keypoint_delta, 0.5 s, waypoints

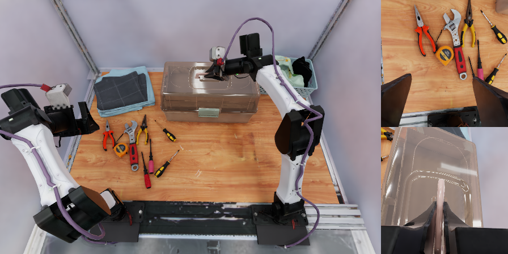R 55 604 593, -92 34 18, 1 -43 90, 8. L -373 610 358, 16 74 65, 98 -20 -1, 88. Camera 854, -1 86 50, 100 2 0

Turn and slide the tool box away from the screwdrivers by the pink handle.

R498502498502498508502506493 L500500500
